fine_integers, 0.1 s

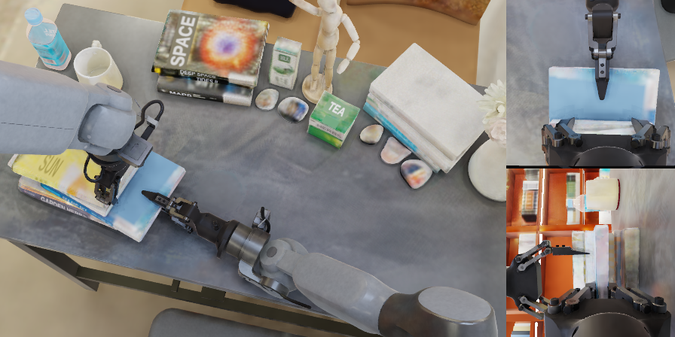R 427 249 66, 27 96 0, 0 0 -100, 15. L 436 286 88, 2 5 -100, -97 26 0, 87. Camera 118 -30 1077, 37 8 -92, 21 -98 0
42657,24871,6646,-15617,2129,-2093,1496,43572,28648,8790,-18836,24610,447,8678

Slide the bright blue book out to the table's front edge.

41821,21531,6630,-15593,2142,-2110,0,43572,28658,8789,-18831,24586,481,8670
